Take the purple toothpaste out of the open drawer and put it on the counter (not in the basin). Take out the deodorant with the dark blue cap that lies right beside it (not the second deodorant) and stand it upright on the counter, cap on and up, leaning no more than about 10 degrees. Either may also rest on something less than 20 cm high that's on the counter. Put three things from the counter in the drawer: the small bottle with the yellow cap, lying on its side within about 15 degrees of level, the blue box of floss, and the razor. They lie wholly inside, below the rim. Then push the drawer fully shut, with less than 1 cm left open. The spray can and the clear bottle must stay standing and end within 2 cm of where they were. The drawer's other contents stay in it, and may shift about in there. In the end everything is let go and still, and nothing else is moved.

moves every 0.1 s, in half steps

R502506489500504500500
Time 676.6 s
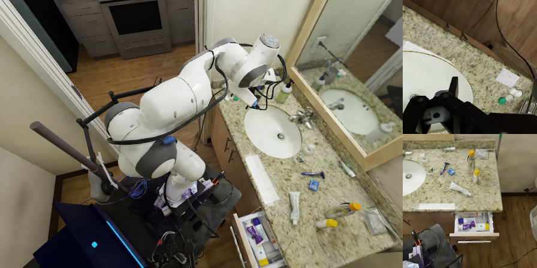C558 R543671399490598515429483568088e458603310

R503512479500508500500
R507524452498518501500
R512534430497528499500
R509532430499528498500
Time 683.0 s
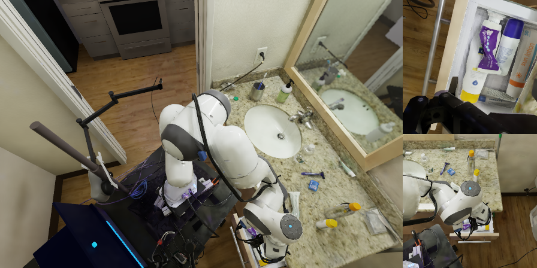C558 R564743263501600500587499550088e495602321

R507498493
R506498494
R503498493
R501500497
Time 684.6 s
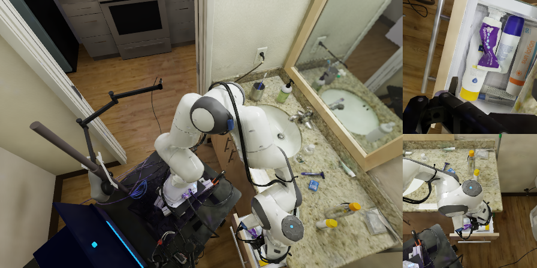C558 R565743261501600500586499551088e512608342

R501496502e550544575
R500498504e549548573
Re548552571
Re549558568
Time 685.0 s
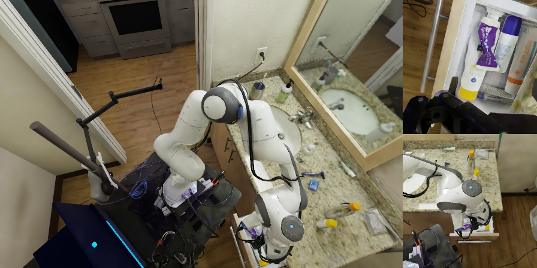C558 R566742262502600500586498551088e519615353

Re551564567
Re550568566
Re548574564
Re546578561
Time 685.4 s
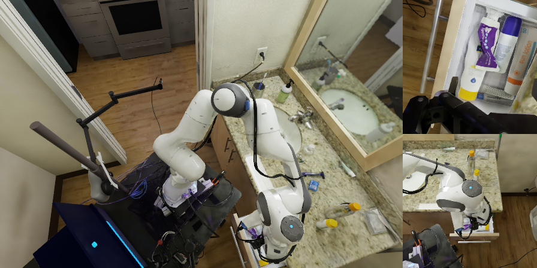C558 R566743262502600501586498551088e526624362

Re544580557
Re541582552
Re538584547
Re535586544
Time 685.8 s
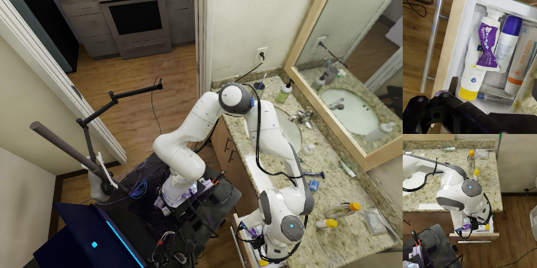C558 R566743262501600500586499551088e532636370

hold
hold
hold
R502500506
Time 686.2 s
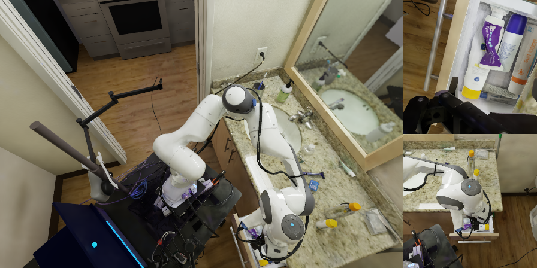C558 R565743261500600498586501551088e535644374

R503500508507502496500
R502500506505502497500
R500500504
R500502504
